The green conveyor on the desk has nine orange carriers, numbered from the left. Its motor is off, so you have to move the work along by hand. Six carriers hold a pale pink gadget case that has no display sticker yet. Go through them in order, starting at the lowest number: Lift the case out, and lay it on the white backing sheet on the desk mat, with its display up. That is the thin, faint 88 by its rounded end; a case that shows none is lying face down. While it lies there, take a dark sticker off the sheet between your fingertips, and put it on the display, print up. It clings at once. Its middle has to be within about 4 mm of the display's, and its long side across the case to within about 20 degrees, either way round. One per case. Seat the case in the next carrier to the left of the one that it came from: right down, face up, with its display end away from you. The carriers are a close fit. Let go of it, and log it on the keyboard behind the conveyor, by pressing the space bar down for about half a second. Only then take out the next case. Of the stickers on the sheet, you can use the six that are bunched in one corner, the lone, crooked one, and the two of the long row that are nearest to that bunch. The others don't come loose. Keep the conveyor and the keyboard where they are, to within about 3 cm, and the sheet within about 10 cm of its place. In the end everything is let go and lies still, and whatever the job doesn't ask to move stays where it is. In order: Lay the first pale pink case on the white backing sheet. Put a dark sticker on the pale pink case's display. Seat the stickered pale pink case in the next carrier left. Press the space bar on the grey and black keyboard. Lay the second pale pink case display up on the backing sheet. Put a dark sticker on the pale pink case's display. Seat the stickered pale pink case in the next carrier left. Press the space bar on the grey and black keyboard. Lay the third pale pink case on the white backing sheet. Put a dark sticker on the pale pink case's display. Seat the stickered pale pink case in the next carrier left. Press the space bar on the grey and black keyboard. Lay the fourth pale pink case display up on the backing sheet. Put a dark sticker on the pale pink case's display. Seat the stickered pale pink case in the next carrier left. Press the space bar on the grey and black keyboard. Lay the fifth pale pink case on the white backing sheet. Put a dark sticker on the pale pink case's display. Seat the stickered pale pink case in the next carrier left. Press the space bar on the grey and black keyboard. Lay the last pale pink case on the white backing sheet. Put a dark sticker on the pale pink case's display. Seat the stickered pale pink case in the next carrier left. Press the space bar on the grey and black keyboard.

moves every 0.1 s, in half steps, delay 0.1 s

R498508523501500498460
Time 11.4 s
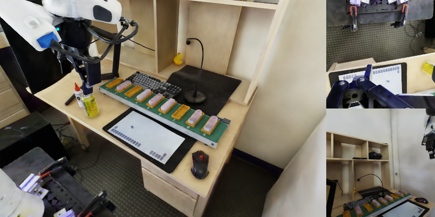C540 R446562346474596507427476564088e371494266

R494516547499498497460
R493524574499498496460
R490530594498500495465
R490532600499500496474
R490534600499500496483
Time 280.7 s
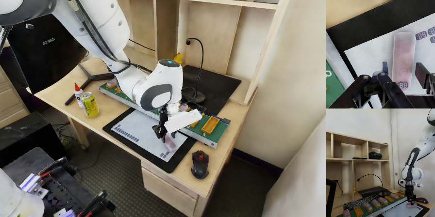C540 R505652379500600500413500450046e439504330

R495504496
R496508499
R496510499
R498508499
hold
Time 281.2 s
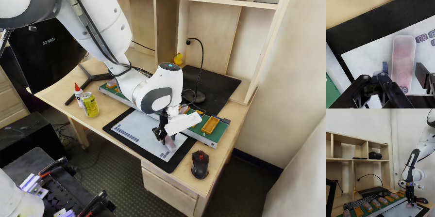C540 R504655379500600500413500450046e440505330

hold
R502492501
R502490501
R500490500
R498492499
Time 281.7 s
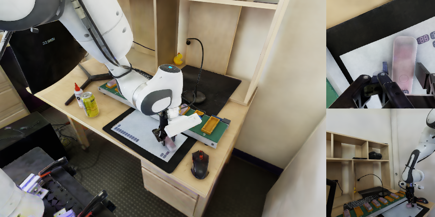C540 R505656379500600500413500450046e441506331

R496492499
R496492501
R496492501
R494494500
R494496500
R492498499
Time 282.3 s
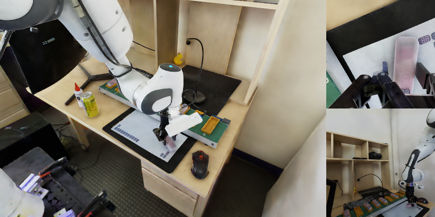C540 R505655379501600500414501450046e441506330

R492500497
R492500497
R493500495
R495500496
R496498499
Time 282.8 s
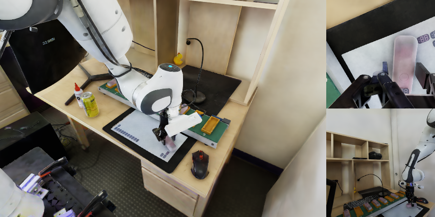C540 R505655379500600500414500450046e441505330

hold
hold
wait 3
R498502499500500500460
R500502500500500500460
R500500500500500500460
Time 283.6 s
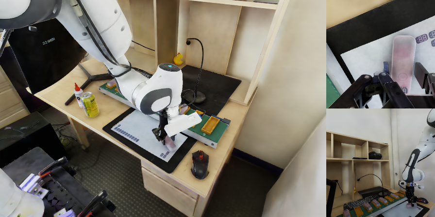C540 R504655379500600500414500450033e440505330

R500500500500500500467
R500500500500500500470
R500500500500500500470
R500500500500500500470
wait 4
R503486503500504500490
R505470504500508500490
R515452512500524500490
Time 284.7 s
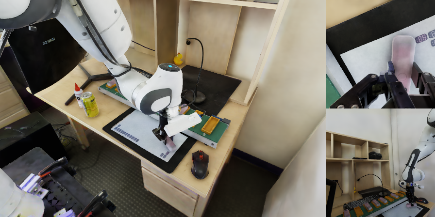C540 R504654379500600500413500451029e440504330

R522438521500538500490
R531432528498548499490
R537432532498552499490
R542440536498554499490
R546448537498556499490
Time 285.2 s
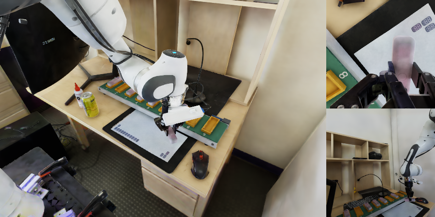C540 R508642382499600501403500475029e436501329

R552460539496556499490
R558468541496556499490
R562480547496556499490
R569490552498556499490
R574502555498556499490
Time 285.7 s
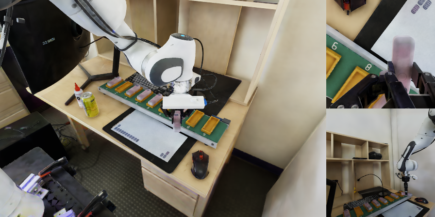C540 R515633389500600502400500508029e435502331

R579508557496556499490
R581512558496556501490
R583512559496556501490
R585512559496556499490
R585514559496556499490
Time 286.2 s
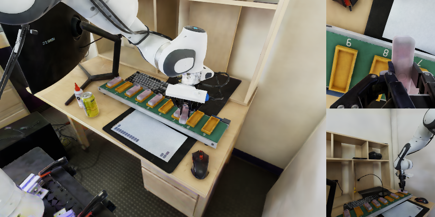C540 R525631398499600502409498540029e439508337

R578530557496544499490
R568542554494532498490
R554544540494520498490
R544550532494514498490
R538550526494508498490
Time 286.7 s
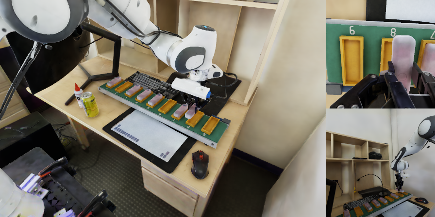C540 R533634405499600502417498556029e444517342

R532540518494506498490
R528538512497506497490
R525536509497506497490
R521530505497506497490
R523524506497506497490
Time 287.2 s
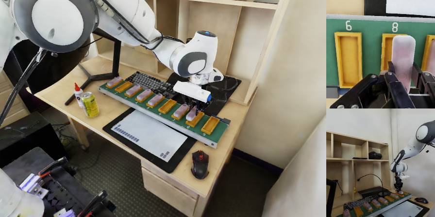C540 R534639407498600502418497557029e446521344

R523520506498504495490
R523518506498504495490
R523516506498504495490
R521520505498504495490
R520524505497504497490
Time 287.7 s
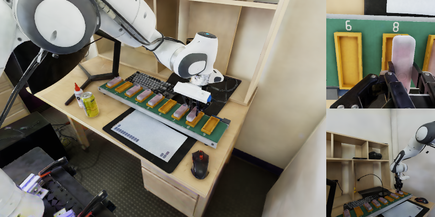C540 R535640407498600501418498558029e447522345

R513526505
R511524504
R510520501
R510518501
R510514501
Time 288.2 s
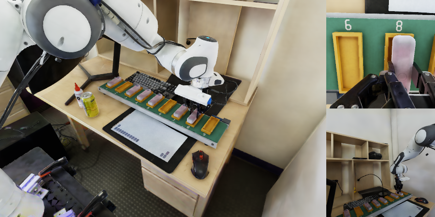C540 R536643407498600501419498558029e448525346

R508512503
R508510503
R508510503
R508510503
R508510503
R506508502
R504506501
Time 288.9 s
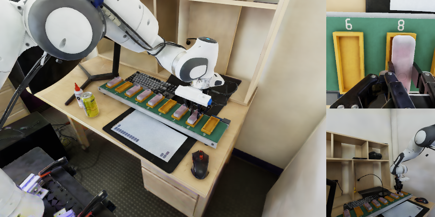C540 R536644407499600500419499558029e448525346

hold
hold
hold
R502496501499500497516
R502494501499500497516
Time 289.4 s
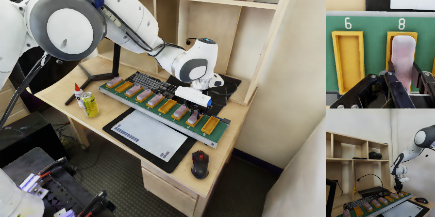C540 R537645407499600500419499559029e448526347

R501492498498500499516
R499492497498500499510
R499472496
R500452494500500500500
R492436499503500499500
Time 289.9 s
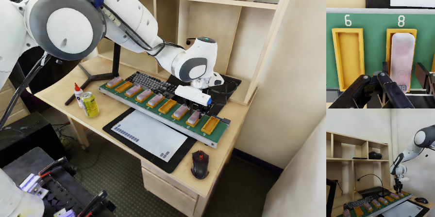C540 R538643408501600501419500559045e447525347

R482424502505500498500
R460440518505500498500
R436460531505500498500
R417480543507500498500
R409492553508500496500
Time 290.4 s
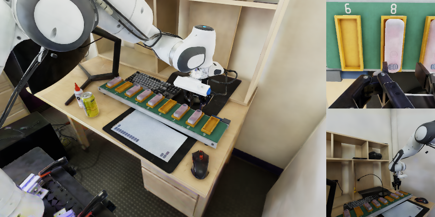C540 R535634415505600505419501559045e444521347

R408496552510500497500
R409496553510502497500
R410492551510502497500
R413490550510502497500
R430488531507500498500
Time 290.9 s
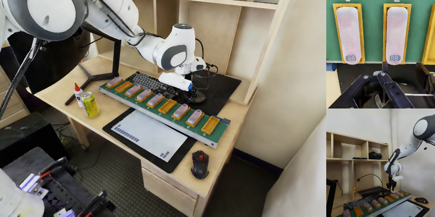C540 R522635429509599510420501560045e438518350

R430488531507500498500
R429490534507500498500
R423490543510500497500
R434492532507500498500
R431492533507500498500
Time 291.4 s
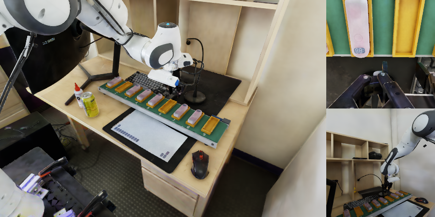C540 R512635440512598515420501560045e433517353

R431492535507500498500
R423490543508502496500
R436490531
R434492532505500498500
R436492533506500496500
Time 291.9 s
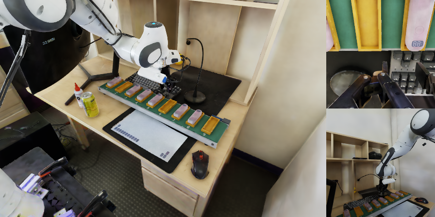C540 R501635451515597520421499561045e428517357

R433492540506500494500
R445494525504500495500
R443496529503500492500
R444498533503500492500
R441500543505500491500
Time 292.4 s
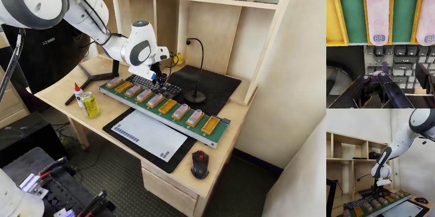C540 R491634462518595525421499561045e423517360

R451502530503498492500
R452506534505500493500
R453506539505500493500
R450506546505500491500
R460504537503500492500
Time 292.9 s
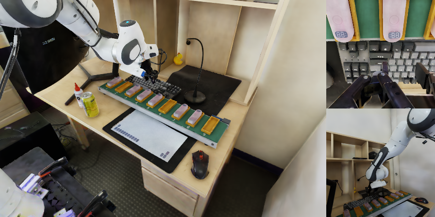C540 R480634471521593529421499562045e418518363

R463504538503500492500
R470502536503500492500
R477502534502500494500
R481504531502500494500
R485504524
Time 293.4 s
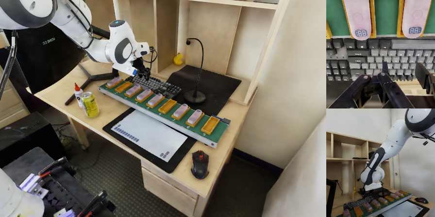C540 R472634479523592531421499562045e413520366

R492504516
R495504513501498496500
R499504510
R497504509501500496500
R494504511
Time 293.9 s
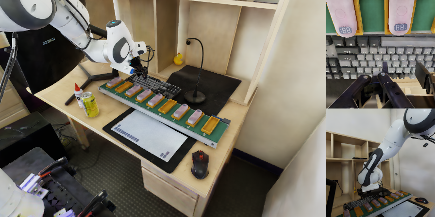C540 R470634482524591533421499562045e411521368

R492504512499500496500
R494502511
R501504504
R504504499
R508504496
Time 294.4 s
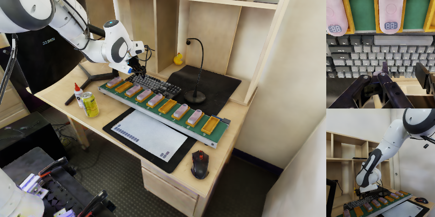C540 R467634484525591533422499562045e410522369

R508502494
R506502496
R506502496
R503502497
hold
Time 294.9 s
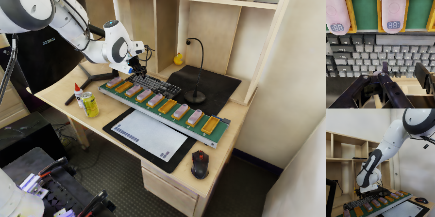C540 R468634484526591533421500562045e410523369

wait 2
R503518503
R507536509
R509558512
R508572513
R504568514
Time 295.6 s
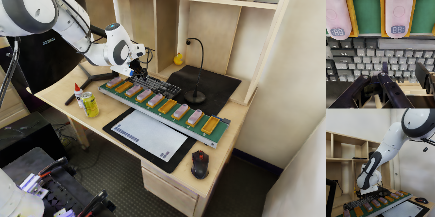C540 R470641484527591531422502562045e411526371

R501558515
R497542516
R497532514
R497522514
R496516511
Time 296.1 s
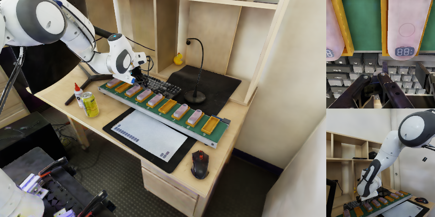C540 R470650484527591531421502562045e412532374

R496514511
R497516509
R495512509
R495512507
R494512504
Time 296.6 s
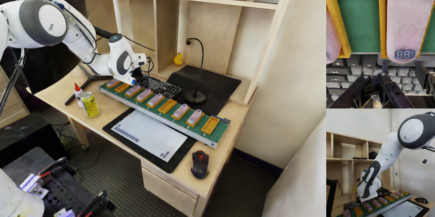C540 R470651485527591531421502562045e412534374

R494512504
R494508504
R495502502
R494476500
R492450499499498504500
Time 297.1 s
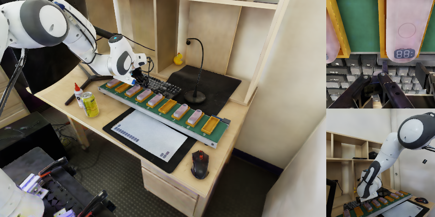C540 R470651485527591532421502562045e412533374

R487418489495498507500
R483392477493498508500
R488386449490496511500
R494392426487496512500
R501414399485494512500
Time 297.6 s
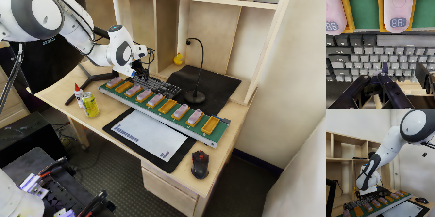C540 R472636485526591531422500562045e412526370

R504432385485494512500
R498450389488494511500
R497454389487494512500
R495454388487494512500
R494452390489494513500
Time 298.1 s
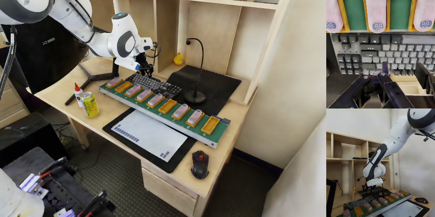C540 R479627471523594526422502562045e415514361

R495448388489494513500
R495446388489492513500
R491448391491492514500
R490448395491494514500
R486454400493494514500
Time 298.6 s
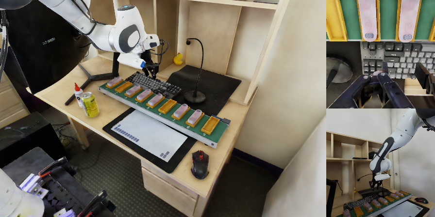C540 R485619455520596521421503561045e416506352

R482458411493494513500
R478464423493494513500
R472474440496494511500
R472478448496494511500
R472482454498496512500
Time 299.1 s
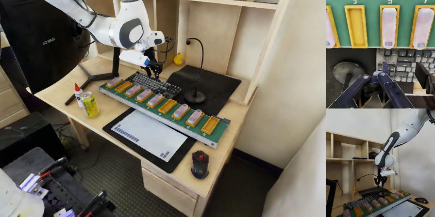C540 R488614445518597518420503561045e416500346

R473482457499496510500
R474482459499496510500
R474482459497494509500
R474482459497494509500
R473482461499494510500
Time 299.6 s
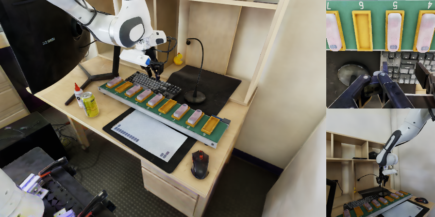C540 R489612442517597517420503560045e416499343

R473482463499496510500
R471486469499496510500
R469488472499496508500
R468490476499496508500
R467492478499496508500
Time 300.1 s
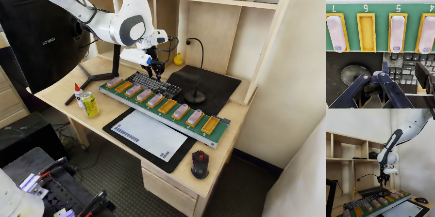C540 R490611440516597517420503560045e416498342

R467492478499496508500
R469492479499496508500
R472490482500496506500
R479490488
R487494493
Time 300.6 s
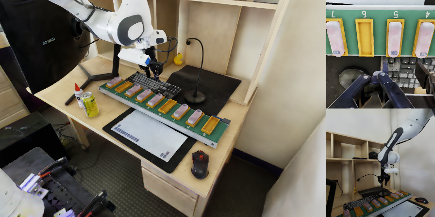C540 R487610437513598517419501559045e415496340

R494500498
hold
R503506503
R504504506
R504502506
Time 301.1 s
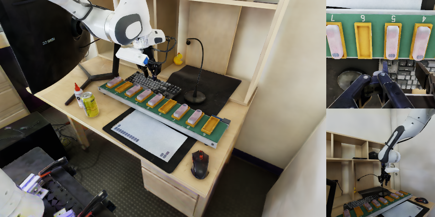C540 R485610436512598517419500559045e414496339

R504502506
R504502506
R504502506
R506502506
R506502506
R506502506
R506502506
R506500506
R505500504
R504500501
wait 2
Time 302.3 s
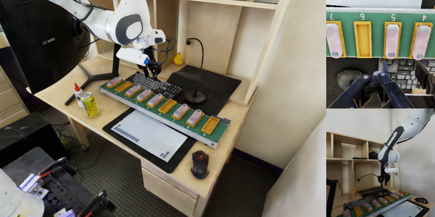C540 R486610437512598517419500559045e415496339

hold
hold
hold
hold
hold
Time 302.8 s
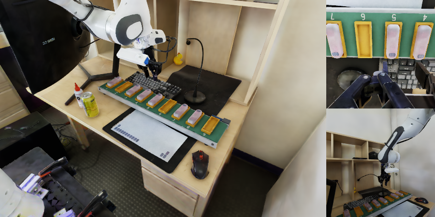C540 R486610437512598517419500559045e415496339

hold
hold
hold
hold
hold
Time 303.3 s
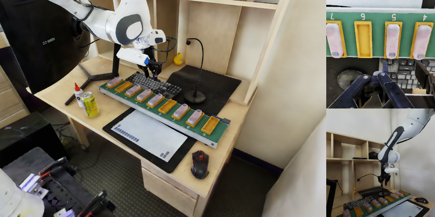C540 R486610437513598517419500559045e415496339

done
